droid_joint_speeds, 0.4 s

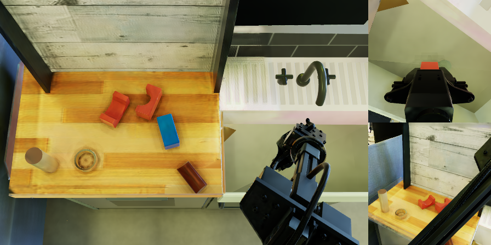R joints -33 49 2 2 38 -67, 314 -208 52, 0 -1 -100, 55 -84 1, 29. Camera 150 3 817, 30 -1 -95, 2 -100 1

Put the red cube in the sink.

[0.00, 0.11, -0.05, 0.00, -0.07, 0.00, 0.65]
